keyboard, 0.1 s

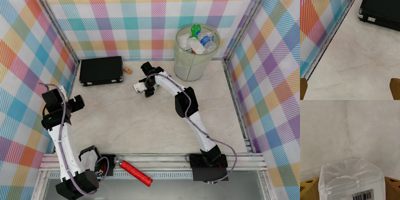R -56 933 607, -38 92 11, -42 -28 86, 64. L -417 717 393, -30 70 64, 91 0 42, 92. Camera 970, -1 87 50, 100 2 0

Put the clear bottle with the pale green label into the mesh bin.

R> x2
